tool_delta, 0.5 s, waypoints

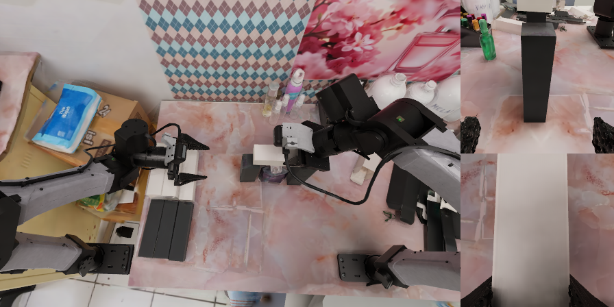R 134 519 194, -52 85 6, 4 -5 100, 39. L -80 584 200, 97 24 -3, -4 0 -100, 83. Camera 725, -1 93 36, 100 1 0

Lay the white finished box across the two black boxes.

R507497502502505499497 L500500500500500500501
